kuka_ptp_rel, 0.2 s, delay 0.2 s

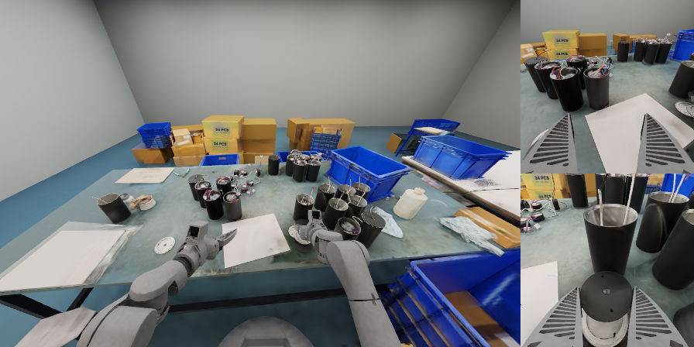R joints -64 2 -5 -123 8 -61 -16, 554 -209 77, 73 -7 -68, -9 -100 0, 88. L joints 91 8 -3 -148 -4 46 -9, 462 189 184, 85 -18 -50, -21 -98 0, 119. Base. Camera 56 24 733, 84 -1 -55, -1 -100 -1

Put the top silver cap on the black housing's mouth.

R: PTP_REL {A1 -0.10, A2 0.24, A3 0.00, A4 -0.03, A5 0.12, A6 -0.17, A7 -0.14}
R: GRIP(73.5)
L: GRIP(119.2)
